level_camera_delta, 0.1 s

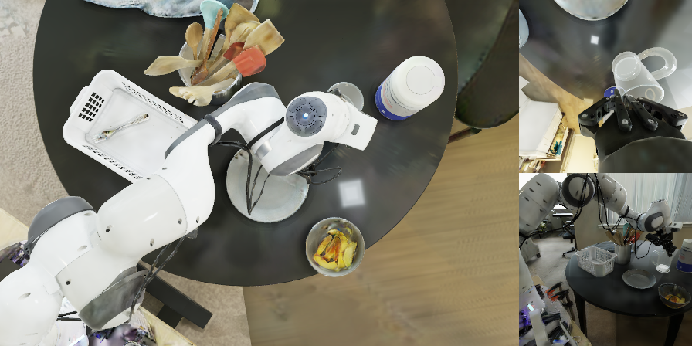R 201 1250 198, 35 93 13, -36 0 93, 8. Camera 1385, 0 100 6, 100 0 0

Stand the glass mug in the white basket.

R490460492500500500492
